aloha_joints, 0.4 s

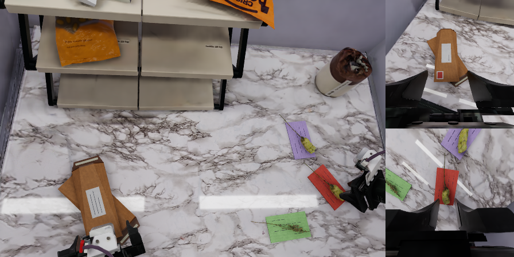R joints -23 85 46 -34 -33 -63, 282 -349 56, 43 41 -80, 70 -71 2, 41. L joints -47 11 9 -40 -55 -39, 182 297 83, 89 25 -39, 28 -96 3, 104. Camera 144 210 858, 35 -15 -92, -3 -99 15
[-0.827, 0.195, 0.155, -0.699, -0.957, -0.673, 1.00, -0.400, 1.482, 0.800, -0.597, -0.577, -1.106, 0.39]

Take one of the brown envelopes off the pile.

[-0.664, 0.230, 0.132, -0.583, -0.830, -0.554, 1.00, -0.402, 1.518, 0.739, -0.507, -0.575, -1.108, 0.38]
